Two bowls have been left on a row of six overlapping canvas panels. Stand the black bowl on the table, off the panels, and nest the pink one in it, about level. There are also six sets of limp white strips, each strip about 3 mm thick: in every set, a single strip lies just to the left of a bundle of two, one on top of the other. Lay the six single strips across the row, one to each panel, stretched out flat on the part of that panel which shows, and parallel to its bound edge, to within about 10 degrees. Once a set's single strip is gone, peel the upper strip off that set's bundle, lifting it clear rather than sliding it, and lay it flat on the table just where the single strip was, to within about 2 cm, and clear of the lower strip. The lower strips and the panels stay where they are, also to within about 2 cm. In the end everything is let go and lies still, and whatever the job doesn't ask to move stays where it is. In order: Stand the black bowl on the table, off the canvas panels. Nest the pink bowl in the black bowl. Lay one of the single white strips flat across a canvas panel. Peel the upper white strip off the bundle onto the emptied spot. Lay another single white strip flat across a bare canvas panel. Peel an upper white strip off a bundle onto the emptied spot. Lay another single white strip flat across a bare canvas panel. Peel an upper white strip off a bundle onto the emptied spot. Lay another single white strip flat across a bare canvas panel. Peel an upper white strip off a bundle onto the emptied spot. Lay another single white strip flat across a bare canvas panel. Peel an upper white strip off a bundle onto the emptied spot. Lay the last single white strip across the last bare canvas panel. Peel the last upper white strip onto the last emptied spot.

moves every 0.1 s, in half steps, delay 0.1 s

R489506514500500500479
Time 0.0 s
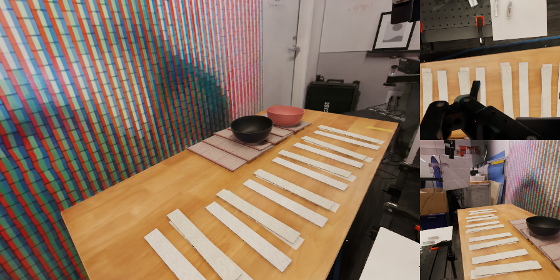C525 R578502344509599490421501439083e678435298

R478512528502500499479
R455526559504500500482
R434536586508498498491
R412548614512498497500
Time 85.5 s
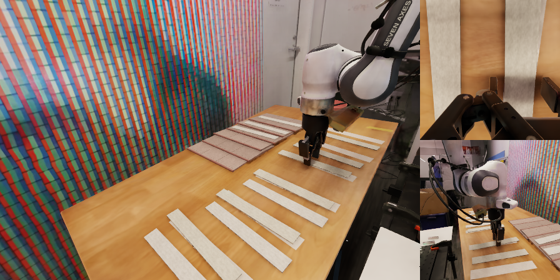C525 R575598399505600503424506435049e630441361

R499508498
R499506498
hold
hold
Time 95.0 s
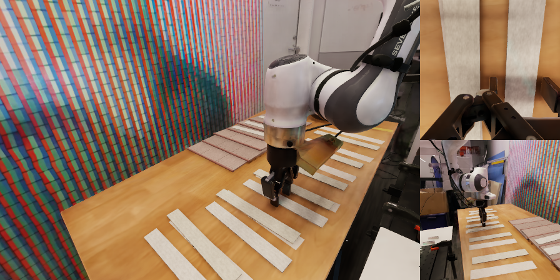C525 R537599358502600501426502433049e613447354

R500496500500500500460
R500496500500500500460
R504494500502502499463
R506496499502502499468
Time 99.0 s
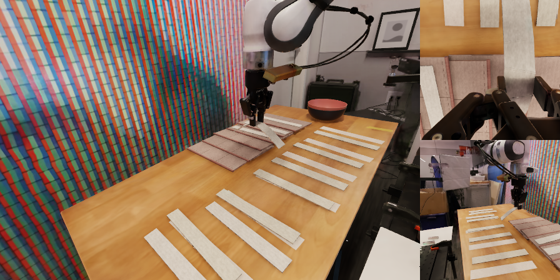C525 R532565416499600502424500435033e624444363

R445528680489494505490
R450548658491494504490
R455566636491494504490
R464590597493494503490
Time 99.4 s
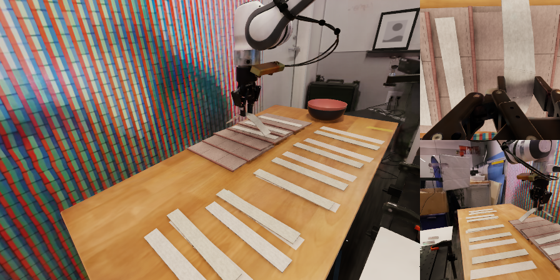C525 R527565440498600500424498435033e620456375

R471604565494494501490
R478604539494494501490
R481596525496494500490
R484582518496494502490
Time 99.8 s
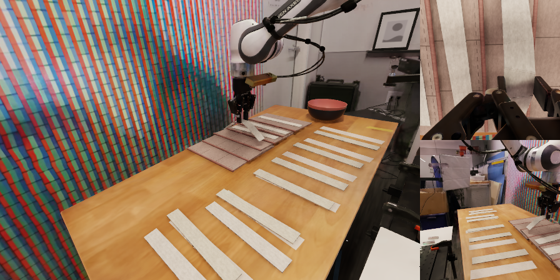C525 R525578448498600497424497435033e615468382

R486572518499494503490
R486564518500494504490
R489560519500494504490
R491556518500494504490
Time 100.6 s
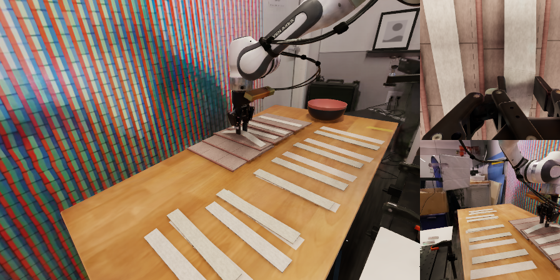C525 R524588449498600497425497434033e613474385

R492540515
R492538515
R492538515
R492534515
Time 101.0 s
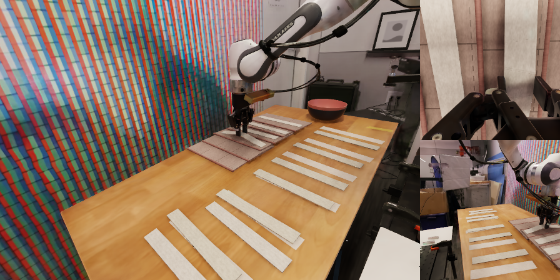C525 R524590449498600497425496434033e612475385

R493532514
R493530514
R493528514
R493528514
R493528514
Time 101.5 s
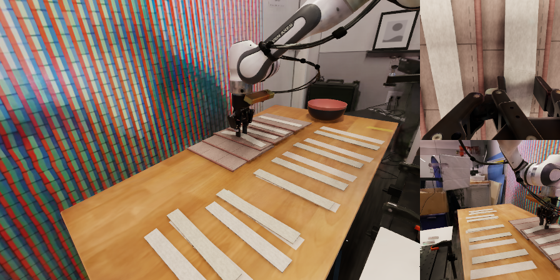C525 R524591449498600497425496434033e612476385

R495526513
R495518509
R496508506
R496500502
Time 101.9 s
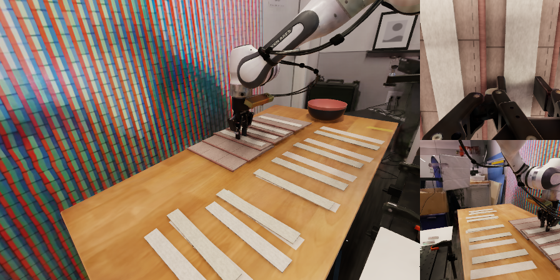C525 R523594451497600497426496433033e612478386

hold
R500498496
R501498497
R501498497
R501498497
R501498497
R501496497499500498517
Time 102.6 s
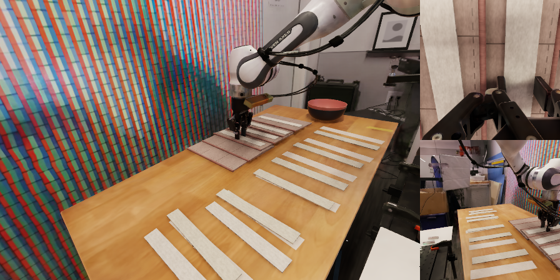C525 R523594451496600497426495433033e611479386

R501496497499500498517
R503476496499500498517
R503458496499500498510
R514438465
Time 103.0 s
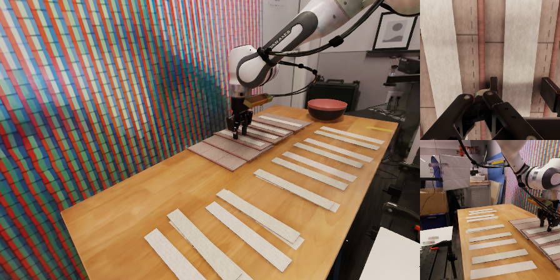C525 R522593451496600498426496433050e611477386

R527422430
R545436375
R565454333499502494500
R579474306502504495500
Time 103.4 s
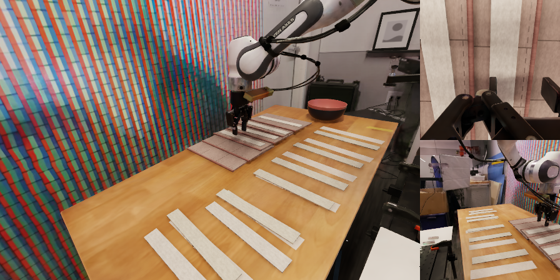C525 R522586444496600497428496431050e613471382

R590486297504506494500
R598488295507506492500
R600486299509506491500
R597484307511504490500
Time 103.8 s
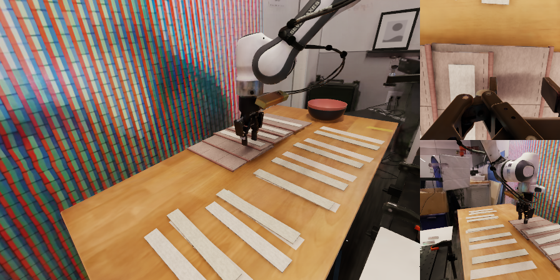C525 R528586417499600497428497431050e617456372

R593482313514504491500
R586482334513504494500
R579482353513504494500
R569484379512504497500
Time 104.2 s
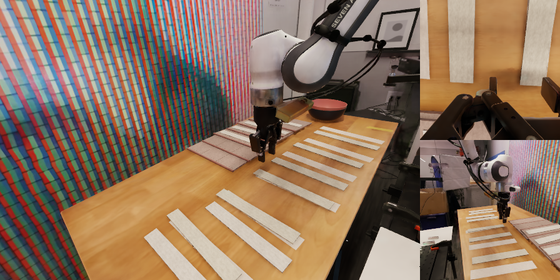C525 R538586387504600500428503431050e620445359

R561486399512504497500
R549500422509504500500
R541512437507504501500
R532524456505504502500
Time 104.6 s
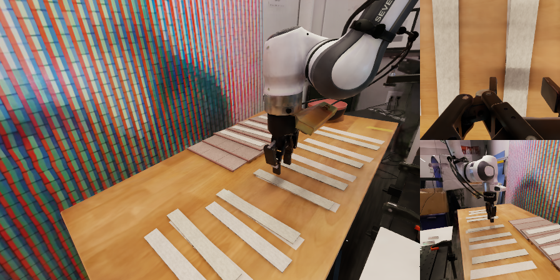C525 R544587375506600503428506431050e622441352

R525532473505504502500
R517534485505504502500
R509536491
R506536493
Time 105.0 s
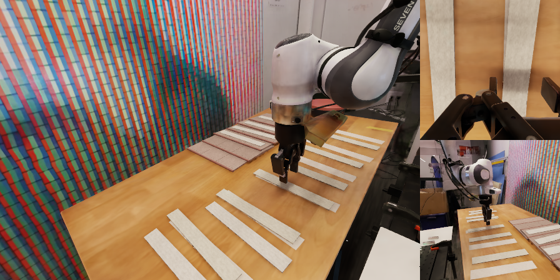C525 R547591371506600505428508431050e621441352

R504534494
R502528495
R500524496
R497520495
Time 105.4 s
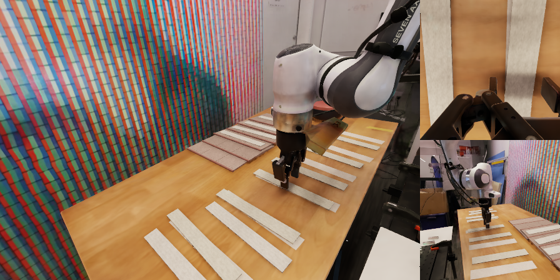C525 R548595371506600504427508432050e618443353

R497518495
R496514495
R496514495
R495510498
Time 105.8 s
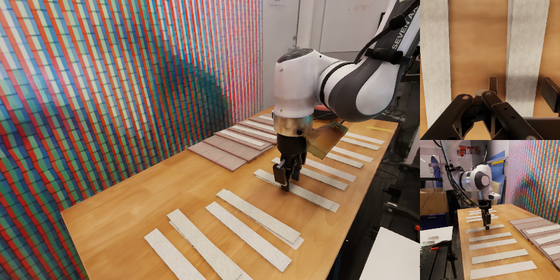C525 R548597370506600504427508432050e617444354

R495508498
R495504498
R495504498
R494504496
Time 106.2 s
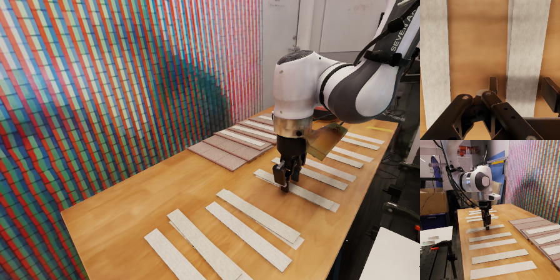C525 R548598370506600505427508432050e617444354

R496504497
R498502496
hold
hold
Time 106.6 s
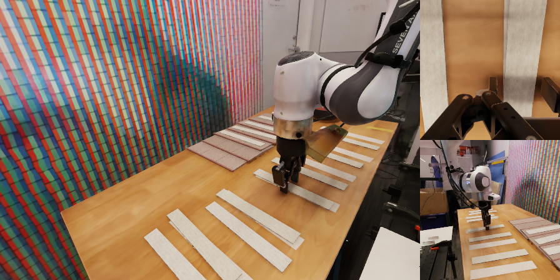C525 R547598370506600505426508433050e617444354

hold
hold
R500498500500500500460
R500498500500500500460
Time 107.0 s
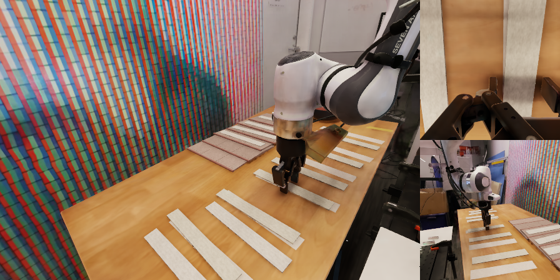C525 R547598370505600505426507433048e616444354

R500498500500500500460
R504498500499500498463
R507500501499500498468
R507500501499500498468
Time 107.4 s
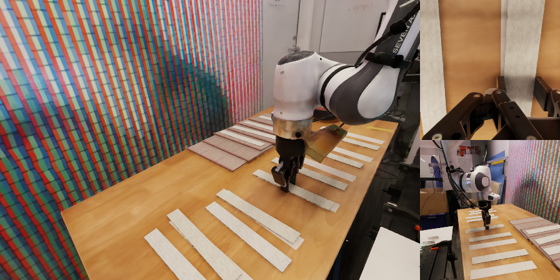C525 R546598370505600505426507433033e617444354

R507500501499500498468
R507500501
R507500501
R507500501
R507500501
R507480501
R507462501
R507426501
R504390498
R503362496
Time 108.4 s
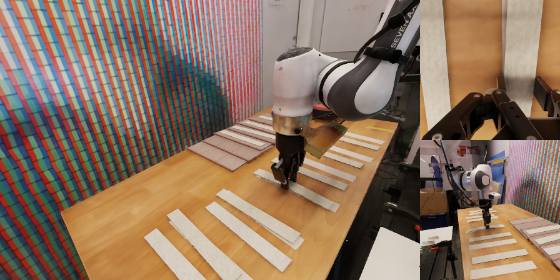C525 R546593371506600504425507434033e620442352

R506350495
R500356476
R489368459
R471420434
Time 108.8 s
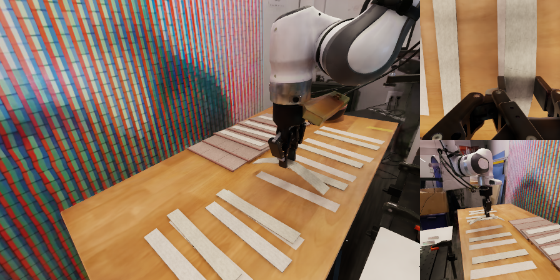C525 R544576370505600504425507434033e627436345

R453466418
R456524430500498500490
R462566447
R473588471
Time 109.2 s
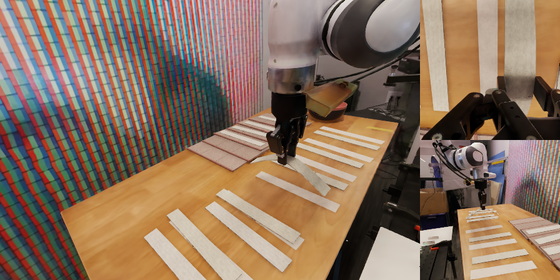C525 R540571360506600506426508433033e629434339

R474594486
R475586494
R474574497
R474560497
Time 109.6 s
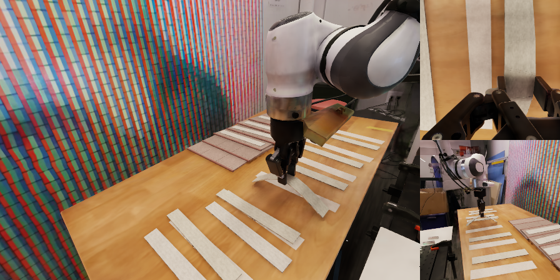C525 R540583358507600505426509433033e622438346

R473550495
R475542494
R476536496
R478530495
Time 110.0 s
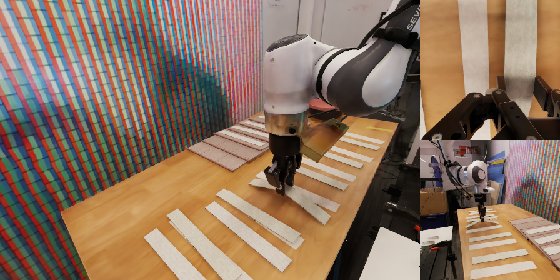C525 R540592358507600505426509433033e617442350

R479526497
R479522497
R479520497
R480518494
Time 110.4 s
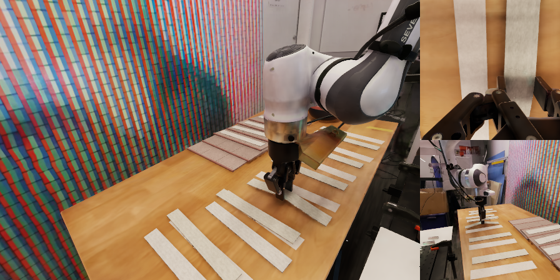C525 R540595358507600505426509433033e615444351

R480516494
R480514494
R480512496
R480508496
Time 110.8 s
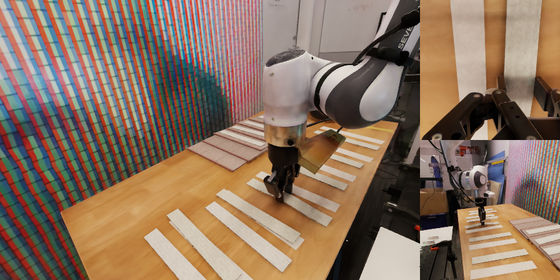C525 R540597358507600505426509433033e613446352

R480506496
R480502496
R480502496
R485502496
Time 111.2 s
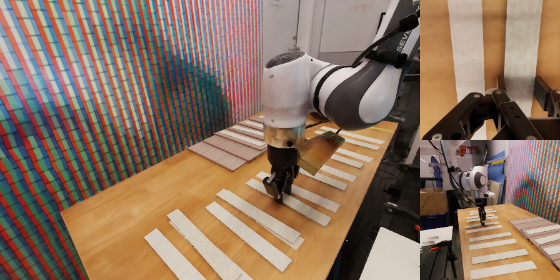C525 R539597358507600505426508433033e613446352

R490502498
R496502500
hold
hold
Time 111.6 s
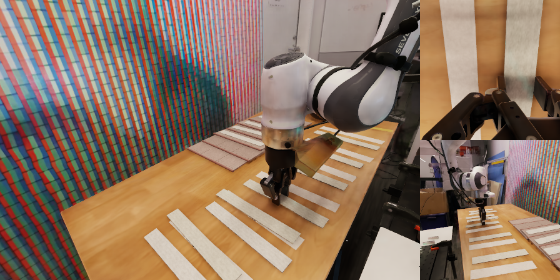C525 R537598358505600505426507433033e612447352

hold
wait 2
R502498499500502500517
R502496499500502500517
R502478499500500500517
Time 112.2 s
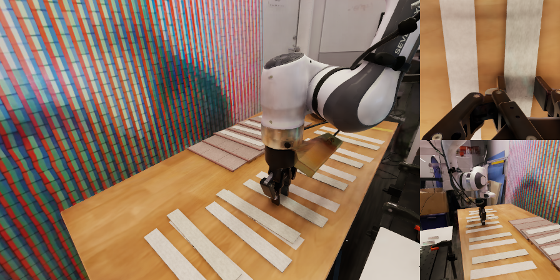C525 R537598358505600505426507433040e612446352

R502460499500500500510
R488424488
R478392477
R449404447499500498500
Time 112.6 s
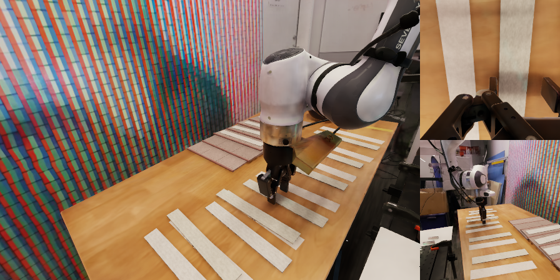C525 R534592357504600505425506435050e613445351

R422428424496498497500
R412464411
R409490410494502496500
R418508419492504497500
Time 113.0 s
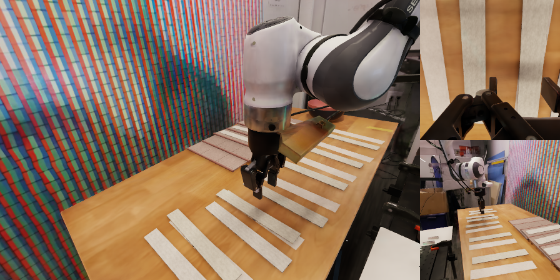C525 R521583346502600506426505433050e612444347

R426518431492506497500
R441532450492504497500
R454540464494504496500
R470546479496504495500
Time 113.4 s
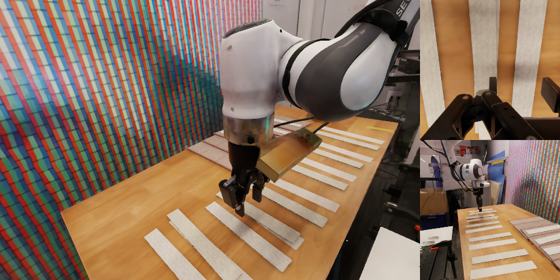C525 R511585336500600502424502435050e605449346

R481550491
R489546496
R493540499
R494532501
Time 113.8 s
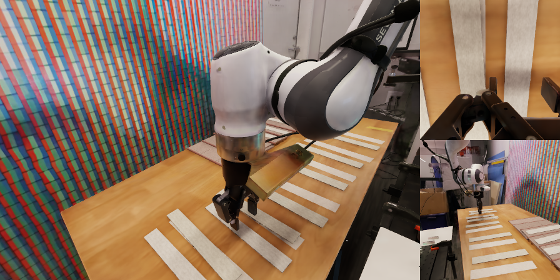C525 R510592335502600501424502435050e601454347

R494528501
R494522501
R496520500
R495516498
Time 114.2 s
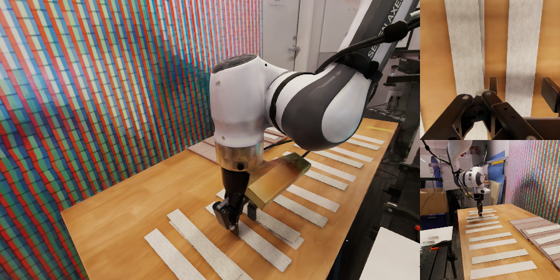C525 R510596335502600501424503436050e599456348

R495516498
R496512500
R496512500
R496508500
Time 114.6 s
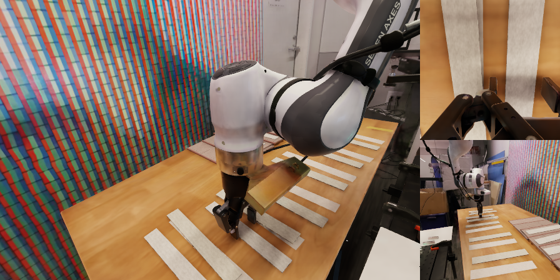C525 R509598335502600501424503435050e598458348

R496506500
R497502499
hold
hold
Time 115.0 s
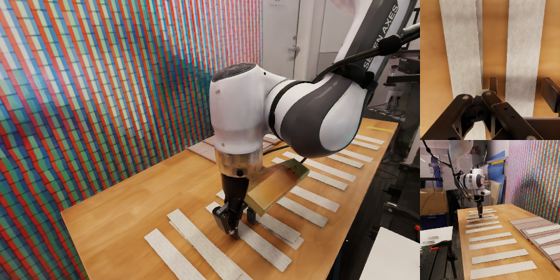C525 R509598335502600501424503436050e597458348

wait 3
R500500500500500500460
R500498500500500500460
R500498500500500500460
R500498500500500500463
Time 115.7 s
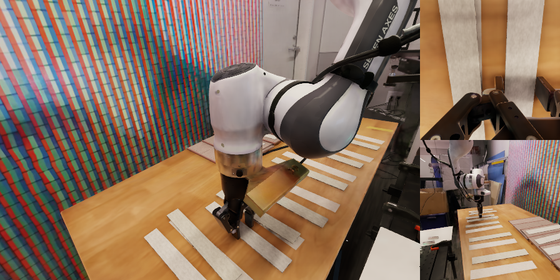C525 R509598335502600501424503436035e597458348

R502498499500500500468
R502498499500500500468
R502480499500500500468
R502460499
R502420499
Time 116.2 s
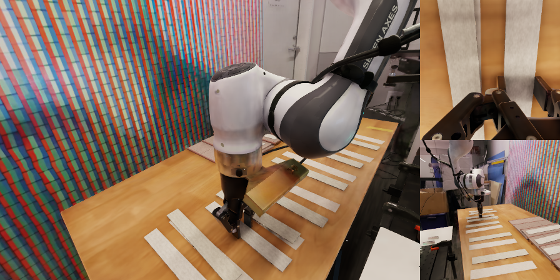C525 R509598335502600501424502436033e598458348

R506382499
R513344514
R520320528
R526352578500494496490
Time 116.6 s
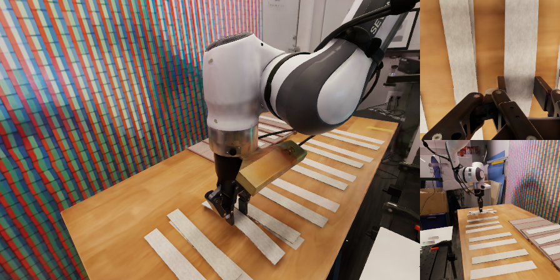C525 R505581336500600502422501437033e604451347

R531394622500494496490
R531444656497494495490
R529480670495494494490
R523496672495494494490
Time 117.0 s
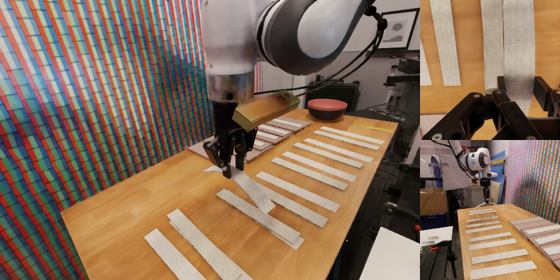C525 R507568357500600504422502437033e611446349

R517498669493492494490
R508500662493492494490
R502500660492492497490
R500502661492492497490
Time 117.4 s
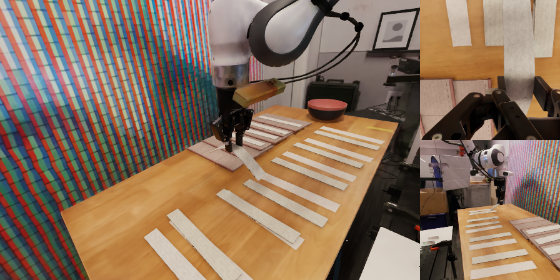C525 R510568385501600505423504437033e613448357

R499504664492492497490
R498504665492492497490
R496504665492492497490
R494508657492494497490
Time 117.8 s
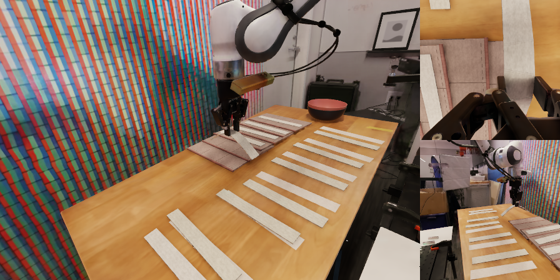C525 R511568411501600505423504436033e612455366

R493512651492494497490
R491536621490494498490
R490558595490494498490
R490576558491494500490
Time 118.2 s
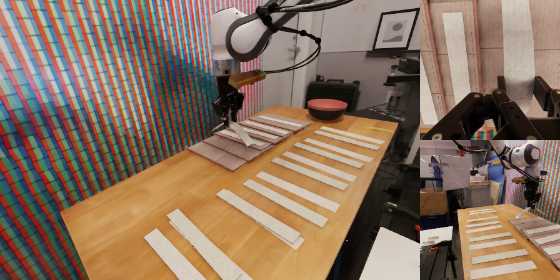C525 R511570430502600505423504436033e609463373

R490584531493492499490
R493576514495492498490
R493564510497492499490
R493552508498494501490
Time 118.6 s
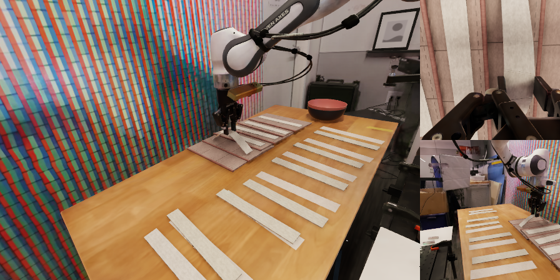C525 R511582435503600502423503436033e606472378

R494544507499494503490
R495538509499494503490
R497534508
R499528507e488518499
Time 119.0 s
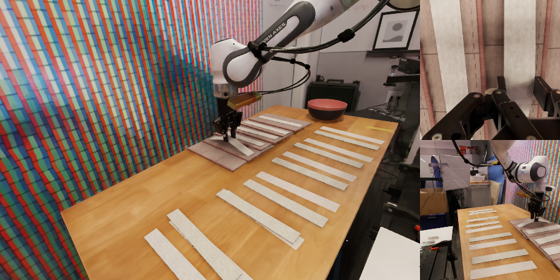C525 R510589435502600501423503436033e604476379

R499524507
R498520505
R496518502498494501490
R496516502496496502490
